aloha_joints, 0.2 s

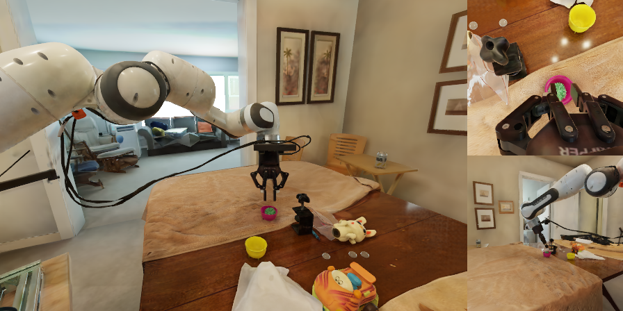R joints 5 59 -9 -53 -11 92 -43, 695 -76 88, -32 -32 -89, -71 70 1, 30. Camera 204 -451 405, 63 73 -26, 75 -66 -2
[0.094, 1.033, -0.162, -0.933, -0.196, 1.614, -0.751, 0.34]

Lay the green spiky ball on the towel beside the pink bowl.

[0.089, 1.063, -0.162, -0.902, -0.196, 1.619, -0.751, 0.34]
